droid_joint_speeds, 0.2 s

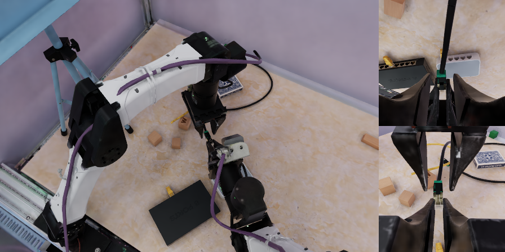R joints 49 116 50 65 0 -1, 352 99 118, 66 75 -2, 75 -66 -1, 11. L joints -21 127 122 -86 -1 -71, 377 128 125, -1 1 -100, 76 -65 -2, 30. Camera 65 -2 762, 41 24 -88, 50 -86 0

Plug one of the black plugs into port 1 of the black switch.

[0.00, 0.00, 0.01, -0.01, 0.00, 0.00, 1.00, 0.00, 0.00, 0.00, 0.00, 0.00, 0.00, 0.66]
